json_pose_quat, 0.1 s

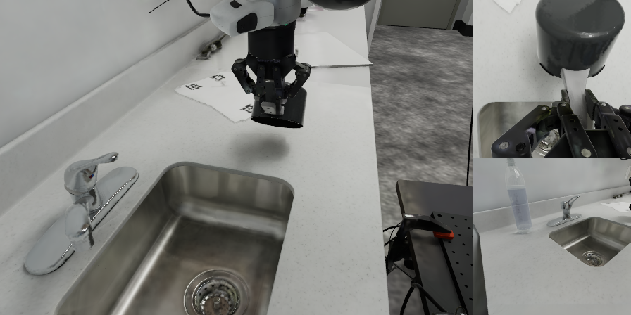R 516 -108 131, -3 -21 -98, -100 6 2, 26. Camera 452 448 406, 18 -80 -58, -97 -23 0
{"arm": {"position": [0.516, -0.108, 0.131], "rotation": [0.083, 0.683, -0.723, 0.064], "gripper": 0.026}}

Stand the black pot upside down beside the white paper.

{"arm": {"position": [0.504, -0.121, 0.077], "rotation": [0.210, 0.653, -0.701, 0.196], "gripper": 0.000}}
